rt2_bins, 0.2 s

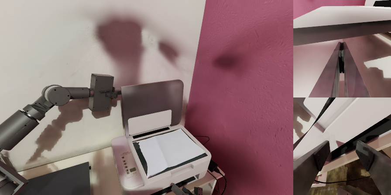R 484 -135 84, 81 48 -34, 20 -77 -61, 51. L 783 120 377, 67 -69 -27, -19 18 -96, 0. Base. Camera 142 0 657, 90 0 -43, 0 -100 1

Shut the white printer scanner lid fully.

0 128 128 128 128 128 128 103 116 121 130 130 130 124 255 128 128 128
